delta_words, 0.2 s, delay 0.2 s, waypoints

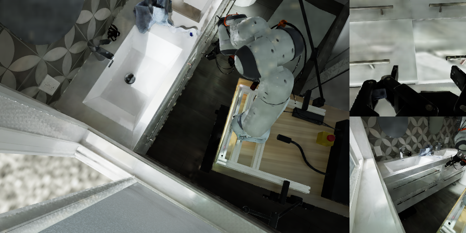R 207 1259 678, -50 82 27, -52 -4 -85, 88. Camera 1194, 0 98 21, 100 0 0

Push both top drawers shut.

done
